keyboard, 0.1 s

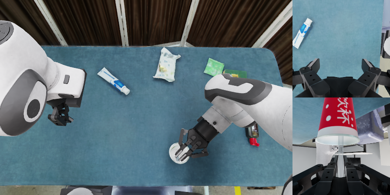R 135 720 49, -67 39 -64, 69 0 -72, 11. L -221 555 185, 3 100 0, -7 0 -100, 85. Camera 872, 1 93 36, 100 -1 0

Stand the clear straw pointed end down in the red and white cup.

R> x1
